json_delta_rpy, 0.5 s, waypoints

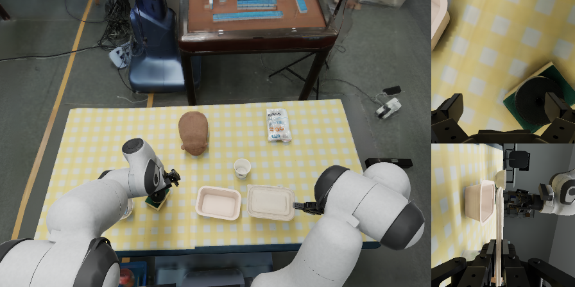R 303 -371 129, 24 96 -11, -1 11 99, 6. L 419 142 101, -13 -14 -98, -34 94 -9, 85. Camera 79 -49 1147, 45 -2 -89, -7 -100 -1

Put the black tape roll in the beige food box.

{"right": {"position": {"x": -10.3, "y": -15.4, "z": 3.1}, "rotation": {"roll": 2.7, "pitch": 1.7, "yaw": 2.1}, "grip": 0.00}, "left": {"position": {"x": -1.8, "y": 45.5, "z": 3.3}, "rotation": {"roll": 8.5, "pitch": -7.4, "yaw": -19.6}, "grip": 0.99}}
